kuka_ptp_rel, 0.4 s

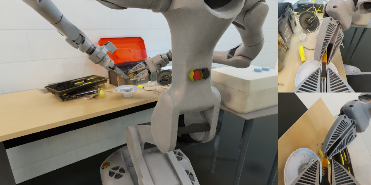R joints -63 -47 -33 -98 -10 30 46, 504 38 135, 22 87 -43, 54 26 80, 26. L joints -32 62 146 -105 -67 -1 -36, 494 83 138, 12 -73 -67, -99 -17 1, 11. Camera -496 372 406, 88 -34 -34, -36 -93 0

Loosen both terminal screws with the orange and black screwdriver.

R: PTP_REL {A1 -0.32, A2 0.10, A3 0.01, A4 -0.72, A5 -0.54, A6 -0.83, A7 -0.36}
R: GRIP(0.0)
L: PTP_REL {A1 -0.04, A2 -0.03, A3 -0.09, A4 0.00, A5 -0.15, A6 0.17, A7 0.01}
L: GRIP(0.0)
